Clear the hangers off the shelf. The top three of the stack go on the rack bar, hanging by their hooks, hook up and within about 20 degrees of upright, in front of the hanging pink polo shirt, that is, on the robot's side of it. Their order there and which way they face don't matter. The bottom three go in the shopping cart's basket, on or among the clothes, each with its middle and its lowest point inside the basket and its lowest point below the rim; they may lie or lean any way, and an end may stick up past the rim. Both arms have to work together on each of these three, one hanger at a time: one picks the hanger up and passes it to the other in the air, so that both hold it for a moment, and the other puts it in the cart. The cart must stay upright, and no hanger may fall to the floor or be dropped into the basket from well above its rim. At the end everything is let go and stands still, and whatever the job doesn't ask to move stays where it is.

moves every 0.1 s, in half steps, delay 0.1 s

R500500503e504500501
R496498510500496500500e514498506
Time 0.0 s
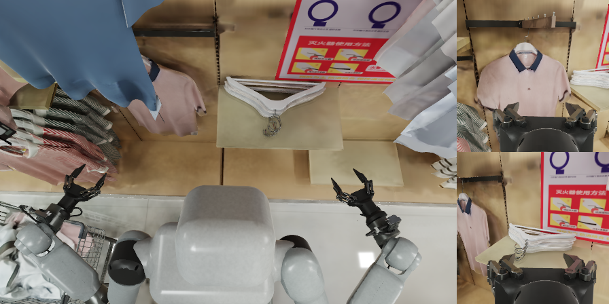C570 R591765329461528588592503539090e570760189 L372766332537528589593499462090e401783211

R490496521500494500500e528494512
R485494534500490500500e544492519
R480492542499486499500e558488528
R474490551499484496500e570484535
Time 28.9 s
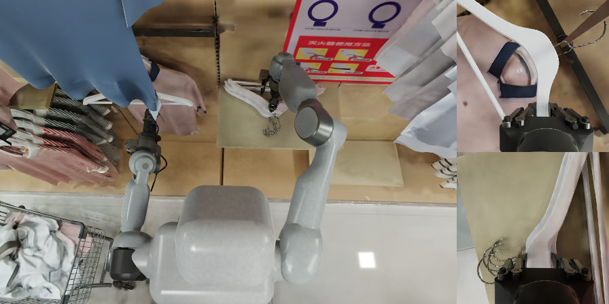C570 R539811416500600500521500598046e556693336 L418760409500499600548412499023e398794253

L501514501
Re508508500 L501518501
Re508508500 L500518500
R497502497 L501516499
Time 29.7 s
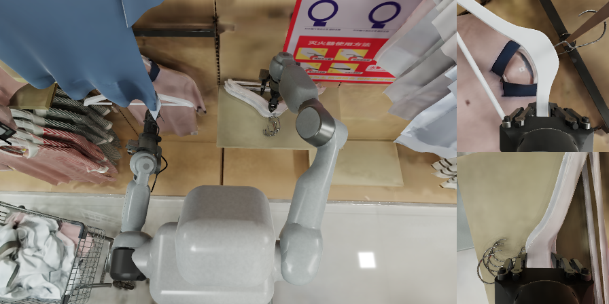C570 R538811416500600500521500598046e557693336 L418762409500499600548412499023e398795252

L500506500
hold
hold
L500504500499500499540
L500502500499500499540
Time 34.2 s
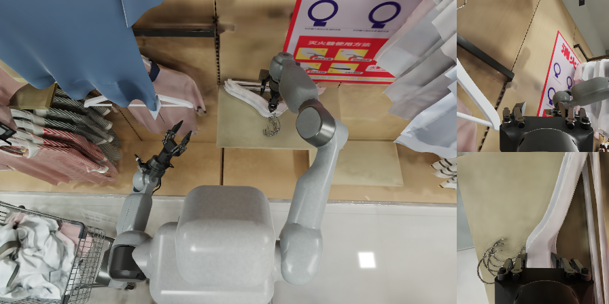C570 R538811416500600500521500598046e557694336 L460775368569452554554485417065e393791242

L605676356509548550500e492494491
L570648374504540538500e493496493
L535592418501524521500e496496493
L510536468500510508500e497498497
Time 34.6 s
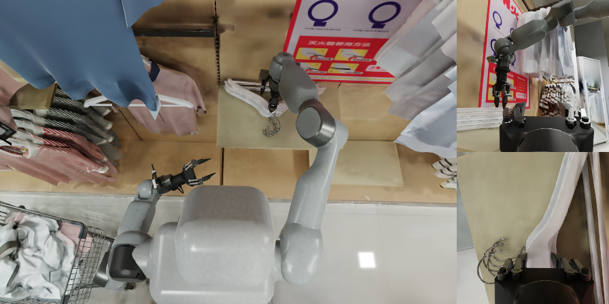C570 R538811416500600500521500598046e557694336 L477804342592473528530503405065e392790241

L500508494
hold
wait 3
R499480496
R500458492
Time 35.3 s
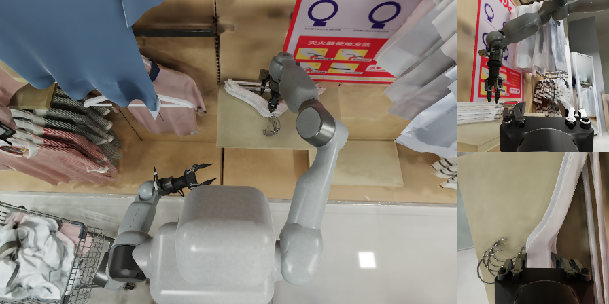C570 R538810415500600499522501598046e558692336 L477805342593474527529503404065e391790240

R496436482500502503490
R496424473499504504490
R488422453494508511490
R482422442493510515490
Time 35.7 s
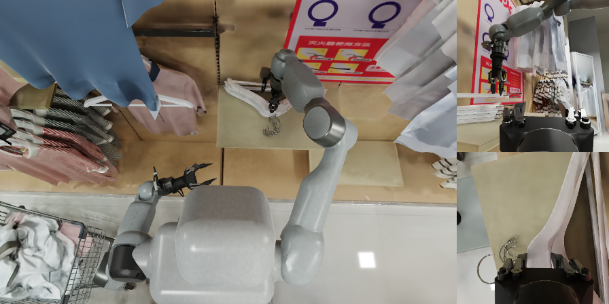C570 R537798407496600495525505597046e563683331 L477806342593474527529503404065e391790240

R478424429493512518490
R473424420493514521490e543428444
R471424416491514523490e536428440
R483424419490514518490
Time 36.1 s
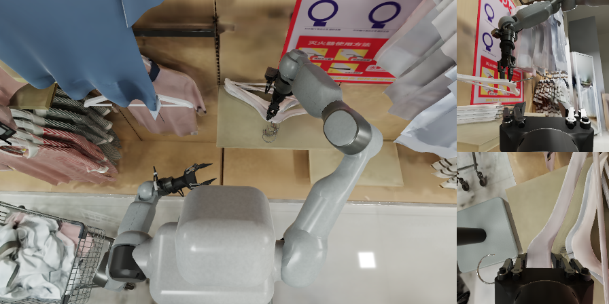C570 R530783388479597488533519592046e573671320 L477806342593474527529503404065e391790240

R481424418490514518490
R476426415490514521490
R473428418491514523490e526444430
R471432419491512523490e514442431
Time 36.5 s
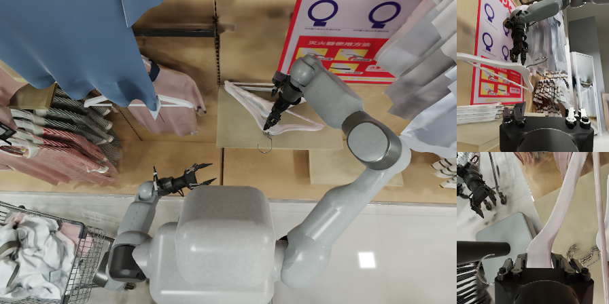C570 R523769370462591482538533586046e581662308 L477806342593474527529503404065e391790240

R475450435493508521490
R465462444494506525490
R476480464497504517490e503478472
R466492474501502521490e495482486
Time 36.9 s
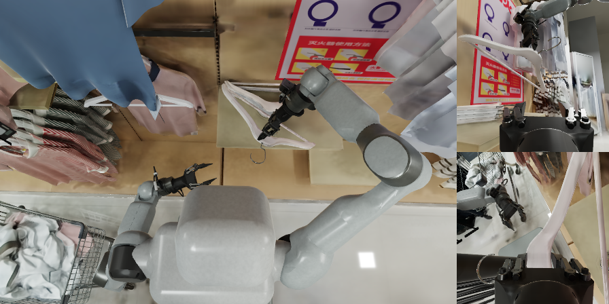C570 R518763360449583480536542583046e585659301 L477806342593474527529503404065e391790240

R457502473501498527490
R445510467497496534490
R440514472497498537490
R434516472498498538490
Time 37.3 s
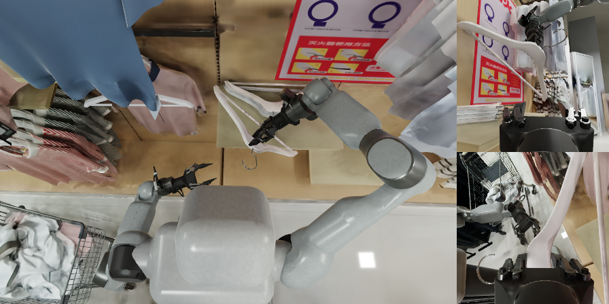C570 R507765355432570478524549584046e589663301 L477806342593474527529503404065e391790240

R435516471499496540490
R435516471498496538490e522556526
R440516475498498535490e514554528
R463512483498498521490
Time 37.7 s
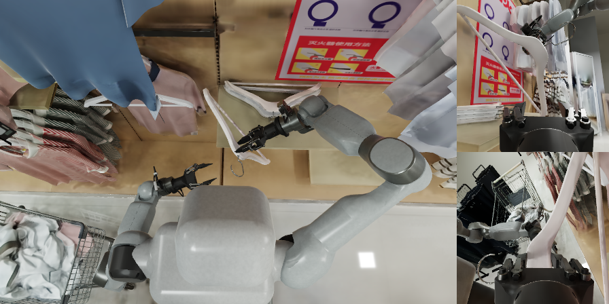C570 R493768349416548475507554584046e594674306 L477806342593474527529503404065e391790240

R469510485498498518490
R463502488501498521490
R468508487498498518490
R473504490500498514490
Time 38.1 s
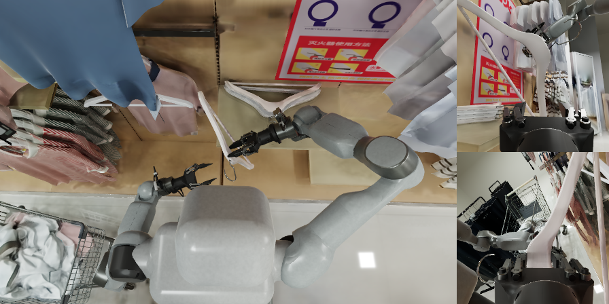C570 R487770346411538474499555584046e595680309 L477806342593474527529503404065e391790240

R479502493501500513490
R482500496500500511490
R485502496500500508490
R484500498501500507490
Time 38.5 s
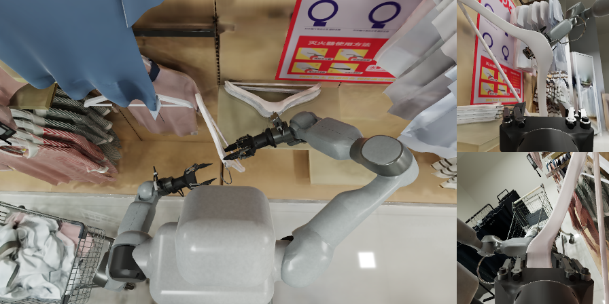C570 R484771344409531473494555583046e595685312 L477806342593474527529503404065e391790240

R486498500501500507490
R487500498501498507490
R487500498501498507490
R489498500
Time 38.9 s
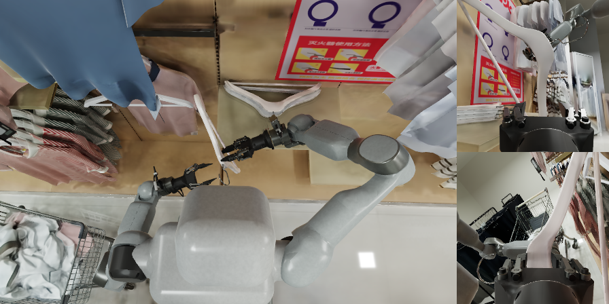C570 R482771343408527473491555583046e594687313 L477806342593474527529503404065e391790240

R493498501
R496496504
R496496504
R497494506
R499496504
R499496504
R500498503
R500498503
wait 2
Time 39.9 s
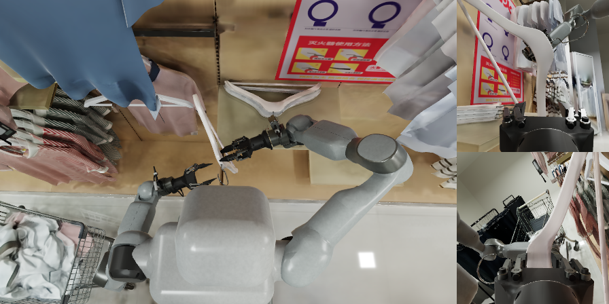C570 R481771344407526473491554584046e594688314 L477806342593474527529503404065e392791241

hold
L521484507501502499491
L542466515501504499491
L561452516501506496493
L565450515504506496500
L545468509
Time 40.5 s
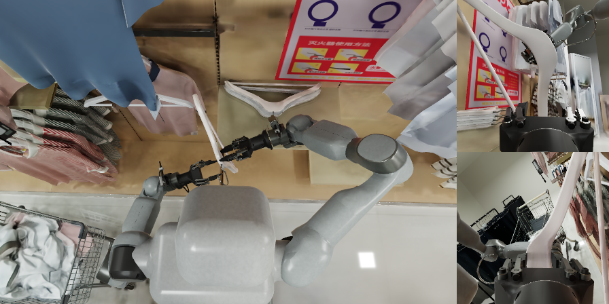C570 R481771344407526473491554584046e594688314 L488798345593473524526504403057e395792244

L523484503
L511494500
L511492500
L513492502
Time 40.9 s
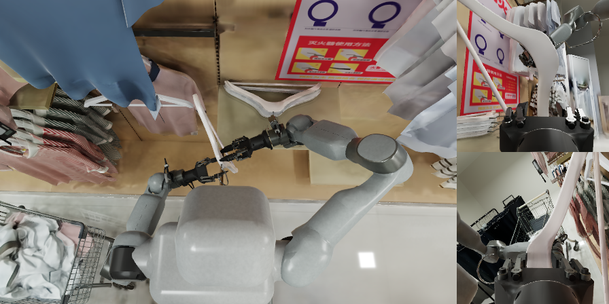C570 R481771344407526473491554584046e594688314 L490797346593472524526504403056e396793246

L513494502
L513494502
L511494500
L511492500
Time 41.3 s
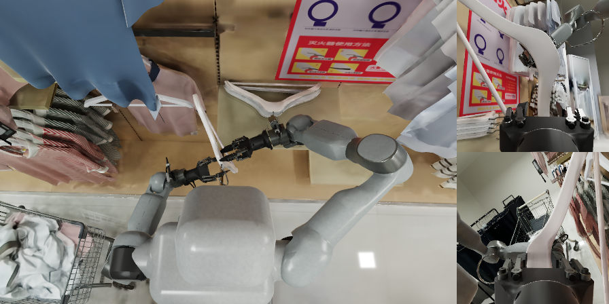C570 R481771344407526473491554584046e594688314 L491796347593472524526504403056e397794246

L511494500
L513494499
L511494500
L508494500
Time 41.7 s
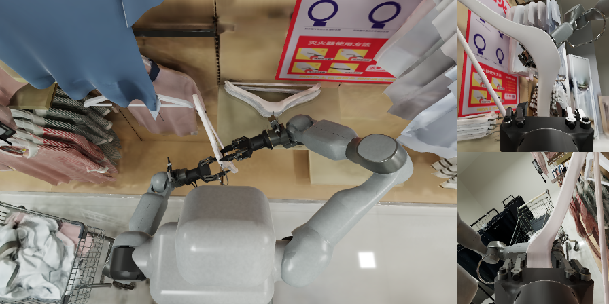C570 R481771344407526473491554584046e594688314 L493796347593472524526504403056e398794247

L504496499
L504496499499500499460
L504496499499500499460
L503498497500500500460
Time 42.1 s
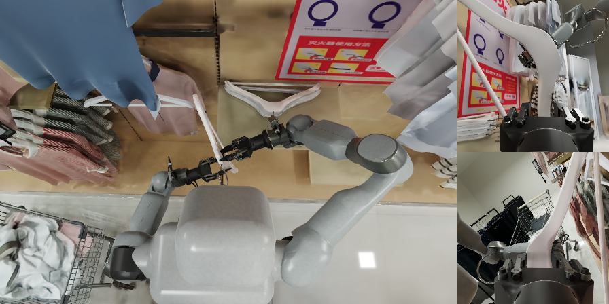C570 R481771344407526473491554584046e594688314 L494795347593472523525504403027e398794247

L501500499500500500474
L500500500500500500476
L500500500500500500476
L500500500500500500476
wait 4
R500500497499500501520
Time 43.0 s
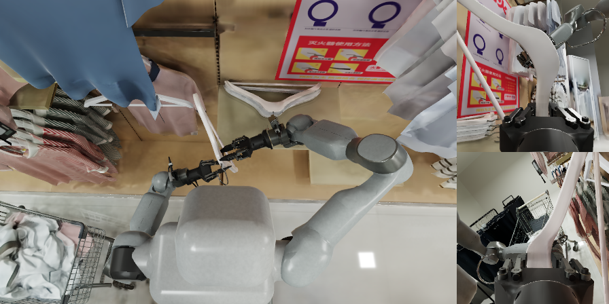C570 R481771344407526473491554584046e594688314 L494795347593472524526504403025e398794247

R500500497499500501520
R499500499500500500517
R500502503500502500505
R501500504
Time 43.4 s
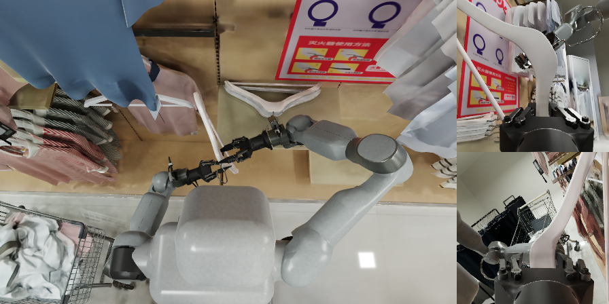C570 R481771343407526473490554583064e595687313 L494795347593472523525504403025e398794247

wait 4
R521486507
R541472513
R548466518
R544468516
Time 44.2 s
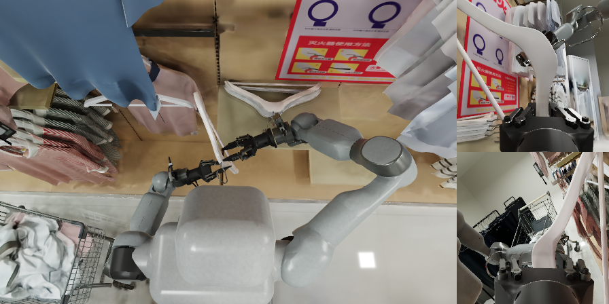C570 R487766345407525473490555583064e596686311 L494795347593472523526504403025e398794247

R527482510
R510494504
hold
hold
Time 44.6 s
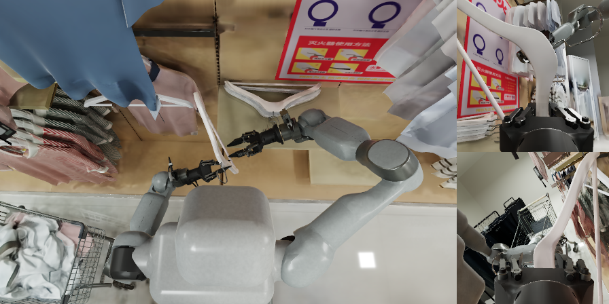C570 R490764347407526473491554583064e598685308 L494795347593472523526504403025e398793244

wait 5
L479484493499490496490
L458468485499480493490
L440454472499472490490
L430442471499468490490
L428440467497468489490
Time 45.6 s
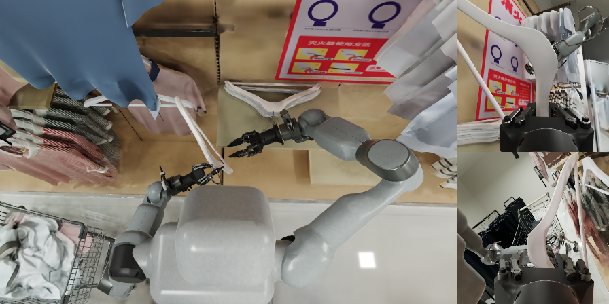C570 R490764347407526473491554583064e598685308 L482788343585467542544499410025e396789229

L427438468499466487490
L427440468497466489490
L427440468499466490490
L437444472500472492490e538454413
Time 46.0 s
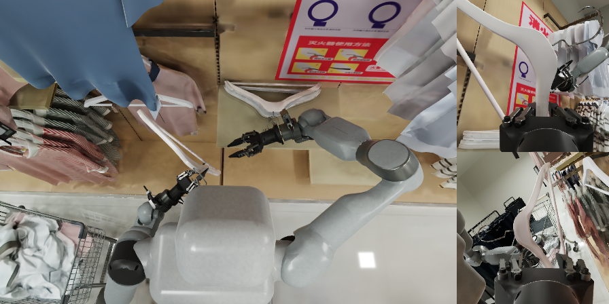C570 R490764347407526473491554583064e598685308 L467776338568462562565493424025e398780209

L448454475497476491490e541458427
L470472487500486494490
L493488493
L499496499
